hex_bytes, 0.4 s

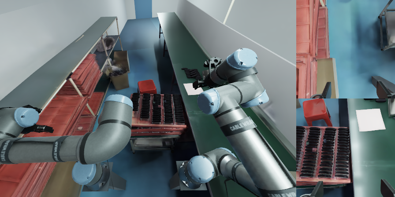R 313 470 493, 1 88 48, 100 -1 -1, 87. L -636 618 300, -4 97 25, 100 5 -3, 72. Camera 902, -2 75 66, 100 3 0

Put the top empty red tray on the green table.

8008008008008008000083C2500A858476E7822476
